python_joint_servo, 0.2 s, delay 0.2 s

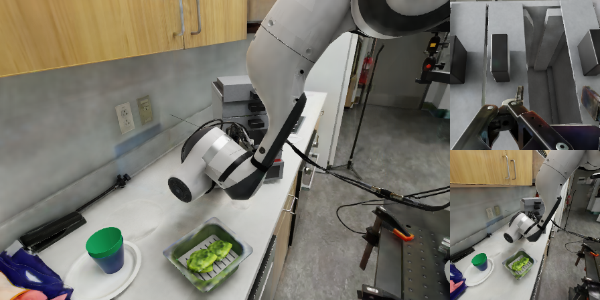R joints 13 46 5 -101 -84 87 59, 626 -91 202, 15 -99 -7, 1 8 -100, 69. Camera 241 512 545, 53 -70 -47, -80 -59 -3
arm.servo_j([0.221, 0.803, 0.083, -1.768, -1.467, 1.512, 1.029])
arm.gripper.move(0.069)

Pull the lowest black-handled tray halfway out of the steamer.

arm.servo_j([0.276, 0.922, 0.085, -1.701, -1.434, 1.430, 1.065])
arm.gripper.move(0.068)
